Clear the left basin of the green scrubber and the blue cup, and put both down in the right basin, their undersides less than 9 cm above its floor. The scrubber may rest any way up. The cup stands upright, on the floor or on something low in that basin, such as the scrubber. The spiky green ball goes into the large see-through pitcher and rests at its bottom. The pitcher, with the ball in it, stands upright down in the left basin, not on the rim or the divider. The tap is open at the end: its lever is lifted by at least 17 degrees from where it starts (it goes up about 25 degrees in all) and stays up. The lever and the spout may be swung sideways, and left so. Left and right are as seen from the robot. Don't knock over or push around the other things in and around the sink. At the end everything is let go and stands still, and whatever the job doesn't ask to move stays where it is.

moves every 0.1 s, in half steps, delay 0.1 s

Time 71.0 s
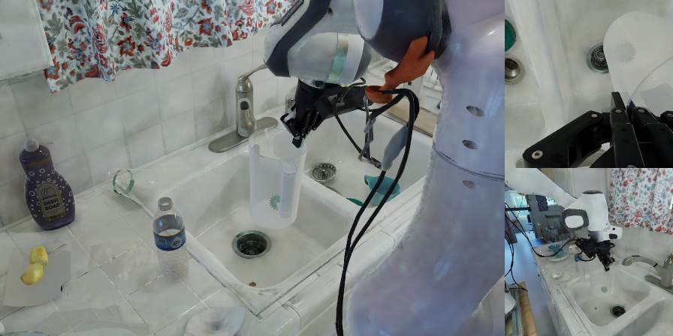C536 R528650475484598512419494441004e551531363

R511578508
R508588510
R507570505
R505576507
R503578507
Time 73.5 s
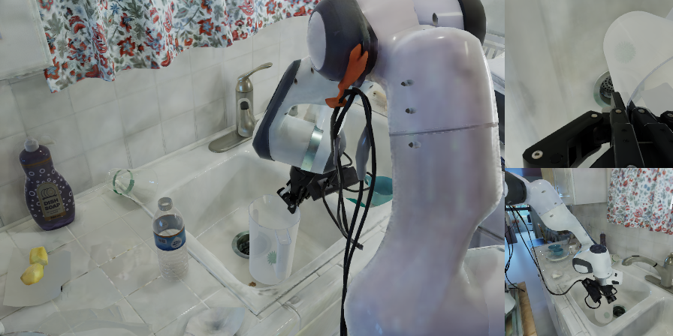C536 R527699477483598512419494442004e545551392

R509506504505502497533
R509506504504502499531
R506506499502502498520
R505504497500500498511
R503500496
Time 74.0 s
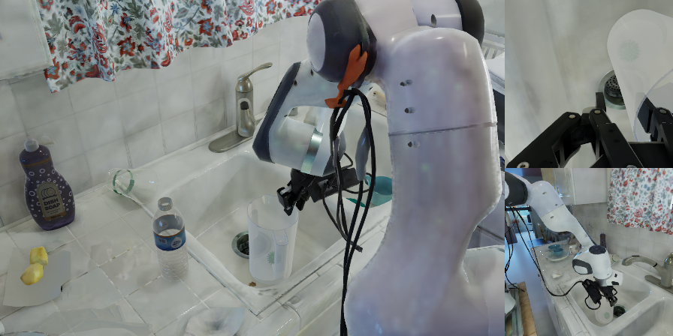C536 R528700478484598514418495442037e545552393

R501496496
R501496496
R501496496
R501496496
R501496496
R501496496
R501496496
R503496496
R503496496
R503496496
R502496498
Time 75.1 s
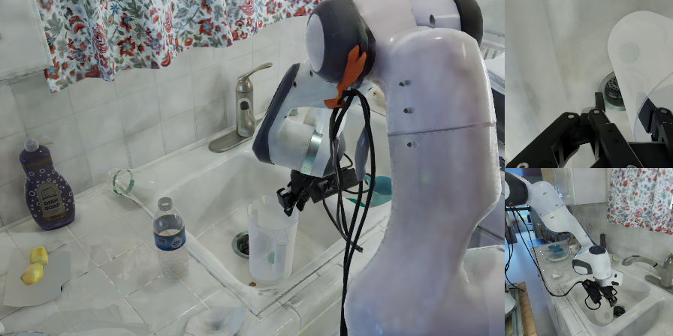C536 R528700478485598514419496442037e545552393

hold
hold
hold
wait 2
R498456500
R498412500
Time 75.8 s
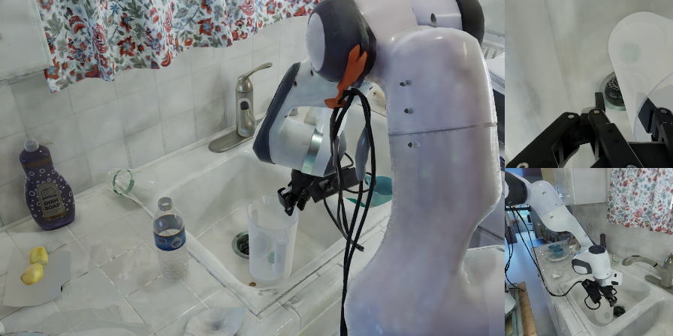C536 R528699478485598515419497442037e545550390

R498372498
R497348493
R501348506508498510489
R506358521520494516489
R513376539529490519479
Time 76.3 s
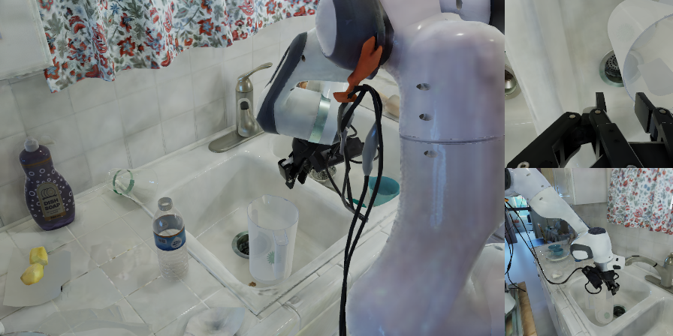C536 R528674482483597520419498442025e547541380

R515390553535486522488
R517402576538484523484
R516410594543484522494
R512428604539484519500
R509442609535486519500
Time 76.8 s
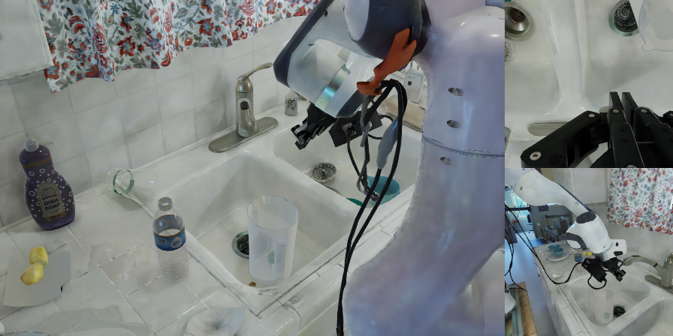C536 R531654493468586538424500435008e553536374

R504456611532488516500
R498466613529488517500
R493472617529488517500
R493476619529488519500
R486478621531486520500
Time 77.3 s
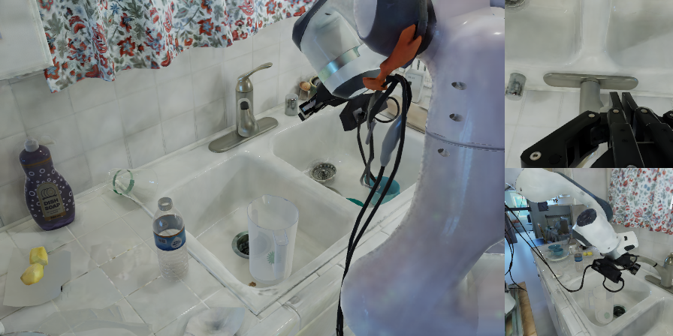C536 R533644509459575551427507432008e556538378

R482478623531486520500
R478478622531488520500
R470482623533488520500
R464484622533488520500
R465488618533488520500
